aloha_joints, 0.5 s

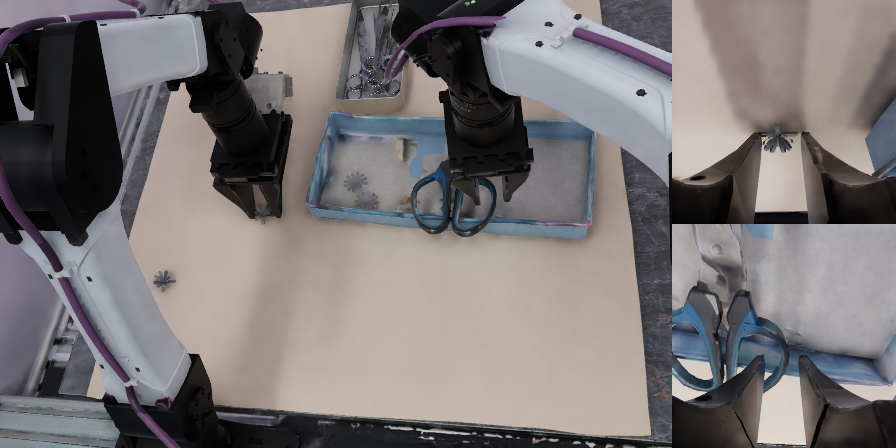R joints 48 139 127 -67 8 36, 326 57 55, 20 4 -98, 20 -98 0, 28. L joints 5 110 71 -49 0 0, 300 333 17, -1 0 -100, 9 -100 0, 28. Camera -82 -29 703, 45 32 -84, 24 -94 -23
[0.093, 1.918, 1.232, -0.863, -0.006, 0.000, 0.32, 0.832, 2.431, 2.216, -1.176, 0.135, 0.627, 0.32]

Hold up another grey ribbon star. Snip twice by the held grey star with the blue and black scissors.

[0.093, 1.920, 1.232, -0.863, -0.006, 0.000, 0.49, 0.759, 2.147, 2.034, -1.166, 0.112, 0.555, 0.33]
